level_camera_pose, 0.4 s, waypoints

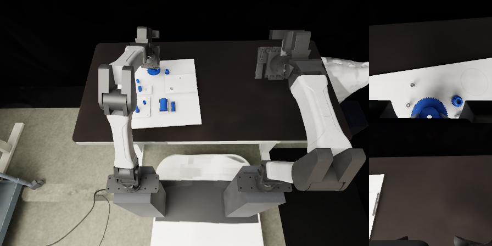R 287 612 528, -1 64 77, 100 1 0, 72. L -162 780 718, 6 77 63, 100 0 -9, 30. Camera 848, -2 88 47, 100 2 0
R572653382499564577600501500072 L459695429506577563600500491030

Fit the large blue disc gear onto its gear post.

R572653382499564576600501500073 L451690433502567574600500497000
